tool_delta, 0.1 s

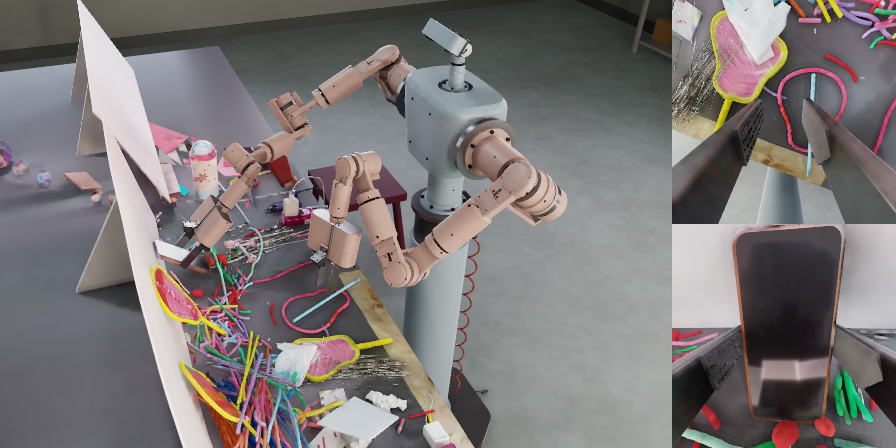R -448 1193 1585, -66 70 -29, -38 2 92, 80. L -27 1123 1368, -15 98 -15, -70 0 71, 38. Camera 1268, 0 56 83, 100 0 0

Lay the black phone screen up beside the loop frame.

R503500498500503500488 L499502502500500500501
